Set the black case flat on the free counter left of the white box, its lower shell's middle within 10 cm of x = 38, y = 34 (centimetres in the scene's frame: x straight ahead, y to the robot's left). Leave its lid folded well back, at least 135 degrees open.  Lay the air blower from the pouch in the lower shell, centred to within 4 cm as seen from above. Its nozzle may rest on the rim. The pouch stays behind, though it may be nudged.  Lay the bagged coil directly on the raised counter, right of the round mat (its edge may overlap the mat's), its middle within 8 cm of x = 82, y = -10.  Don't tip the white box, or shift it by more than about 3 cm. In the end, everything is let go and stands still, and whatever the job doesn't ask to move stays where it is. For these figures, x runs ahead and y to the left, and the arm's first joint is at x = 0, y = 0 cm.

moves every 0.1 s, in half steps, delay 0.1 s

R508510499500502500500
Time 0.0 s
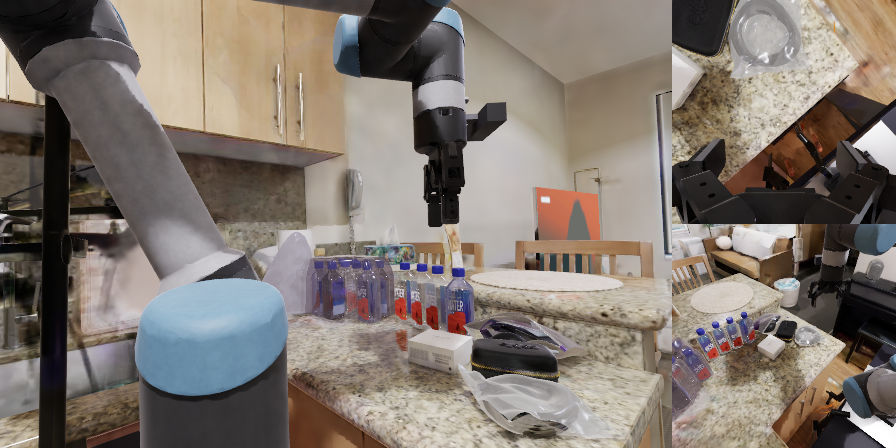C499 R540500370498600498490497401085

R526538499500510500500
R548578496500520500500
R562616493502530500500
R565642488502536498500
R556654483502540498500
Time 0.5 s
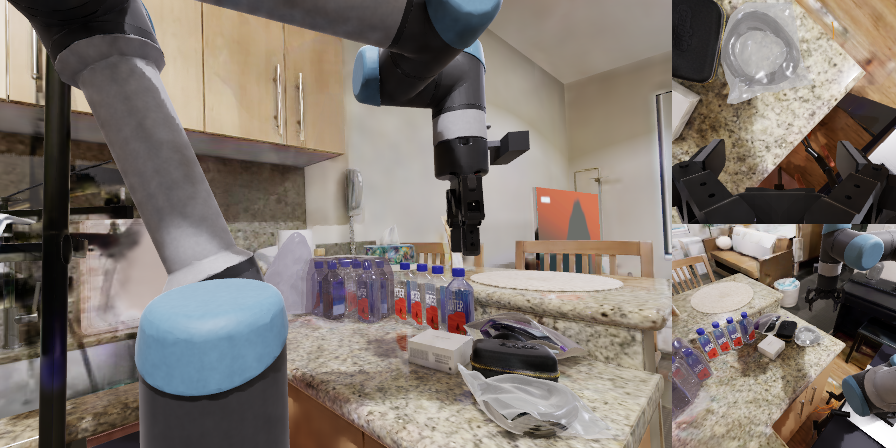C499 R549514369499600499478498403085

R542652479502540500500
R525636477502536500500
R512608479502528500500
R502570486500518502500
R497534492500508502500
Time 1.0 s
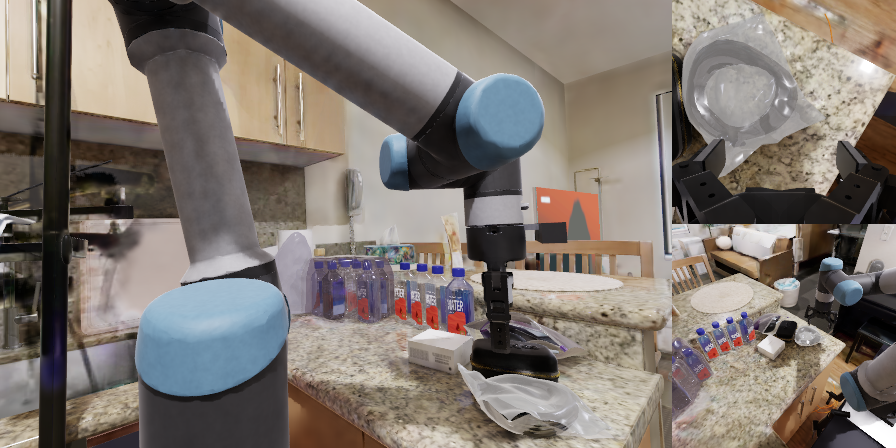C499 R557542365501600500453501412085

R496512498
R494506499
R494506499
R494506499
R496502500
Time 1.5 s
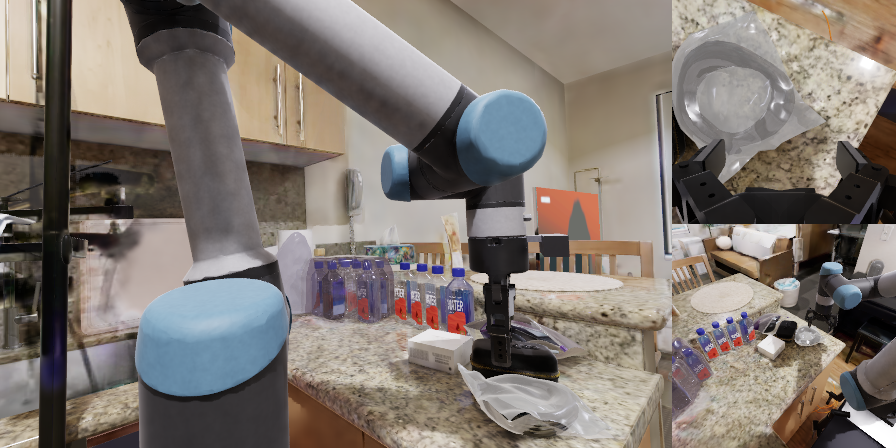C499 R557545365501600500451500413085

R498502500
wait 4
R504512498
R515544492
R527582487
R530604480
R522600481
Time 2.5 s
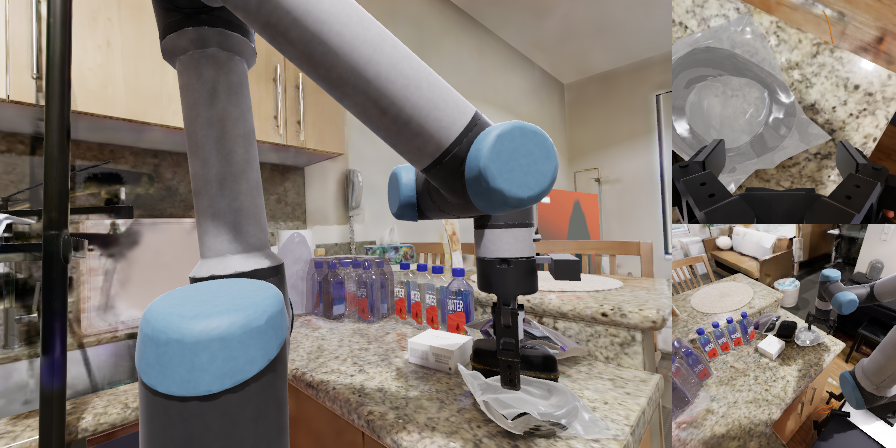C499 R560554363500600500451500413085

R512572484
R503536494
R502510498
hold
hold
